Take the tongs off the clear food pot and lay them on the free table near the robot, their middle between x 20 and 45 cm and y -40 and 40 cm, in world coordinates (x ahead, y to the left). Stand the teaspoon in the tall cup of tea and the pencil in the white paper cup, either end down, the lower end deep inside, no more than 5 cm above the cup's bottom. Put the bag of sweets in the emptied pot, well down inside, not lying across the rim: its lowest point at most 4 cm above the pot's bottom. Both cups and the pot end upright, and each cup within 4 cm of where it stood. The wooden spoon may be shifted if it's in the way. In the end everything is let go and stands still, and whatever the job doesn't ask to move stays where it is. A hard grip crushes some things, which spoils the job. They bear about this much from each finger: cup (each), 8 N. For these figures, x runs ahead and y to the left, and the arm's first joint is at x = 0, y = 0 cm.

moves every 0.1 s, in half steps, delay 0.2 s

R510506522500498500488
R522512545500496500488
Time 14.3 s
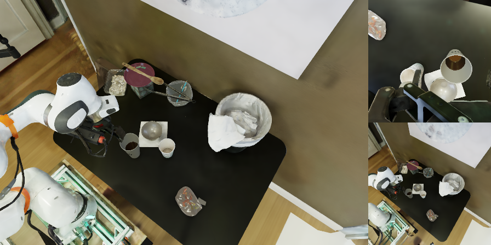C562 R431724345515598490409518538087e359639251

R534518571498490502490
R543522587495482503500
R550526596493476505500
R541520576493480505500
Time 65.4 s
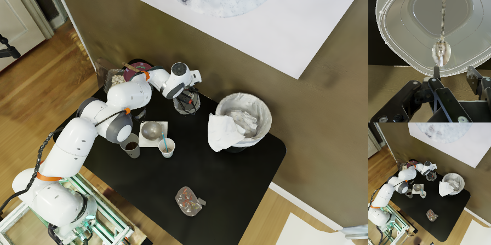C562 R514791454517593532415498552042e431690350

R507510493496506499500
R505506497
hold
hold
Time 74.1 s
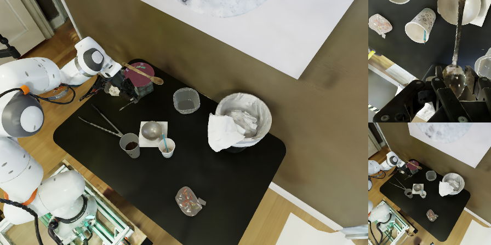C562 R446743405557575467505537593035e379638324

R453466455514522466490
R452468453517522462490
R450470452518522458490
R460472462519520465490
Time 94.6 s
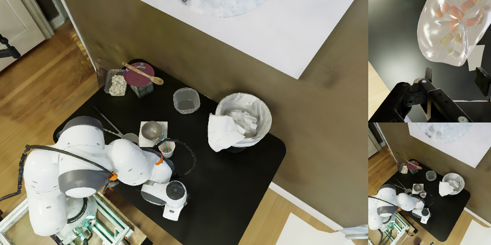C562 R496805293501600500588499547061e434646300

R466440522501506504500
R473464505499506504500
R478482496499506504500
R483492495497504504500
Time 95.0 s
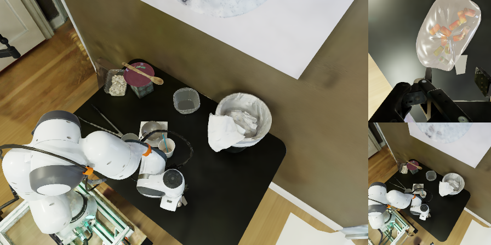C562 R494793300501600501588498547061e423638299

R484494497
R486494498
R490492500
R494492501
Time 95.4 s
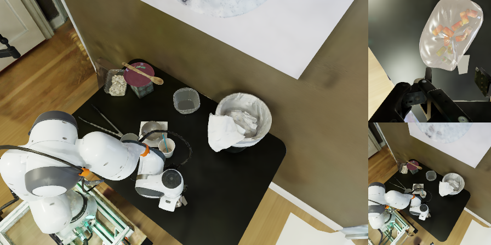C562 R492792299500600501588499547061e421637298

R496492501
R498496500
hold
hold
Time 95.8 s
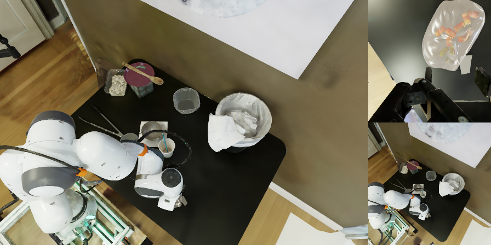C562 R491791300500600500589500546061e420636298

hold
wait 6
R499506514500492500509
R497512528500484500509
R495514538500468500508
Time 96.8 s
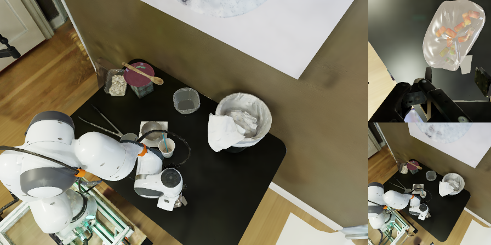C562 R491791300499600500589500546062e419636298

R493518541500456498500
R496518534500448498500
R497518526498444498500
R500518520499442496500
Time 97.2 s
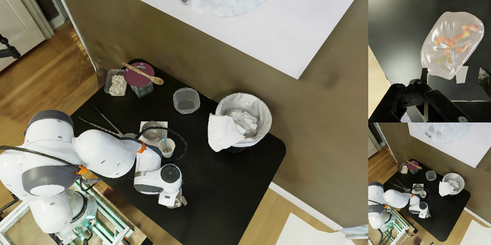C562 R490792305499600501582500557070e419636299

R503518517499440496500
R503518517501440496500
R501518516501440496500
R501518516501440496500
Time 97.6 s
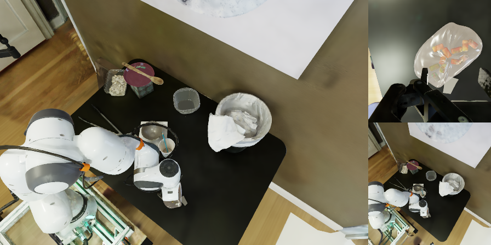C562 R488793309499600500564500577070e420637300

R501520516501440496500
R501520516501440496500
R501520516501440496500
R503520517501440496500
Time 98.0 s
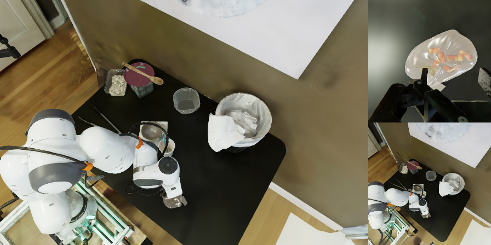C562 R488794312499600501540500592070e421637300

R503518517501440496500
R503518519501438496500
R503520519501440496500
R503520519501440496500
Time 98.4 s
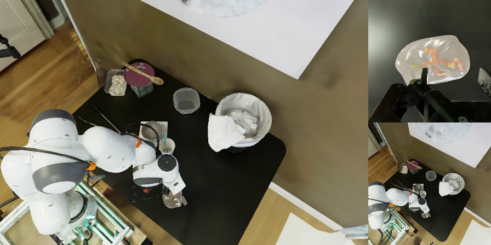C562 R487796315499600501513500599070e422638300

R503520517501440496500
R503520517501440496500
R505520517501440496500
R505522517501440496500
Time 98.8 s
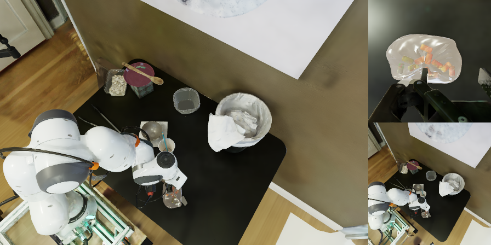C562 R486797318500600500484500599070e423639300

R505522517500440498500
R505522515500440498500
R507522516500440498500
R511520518502440498500
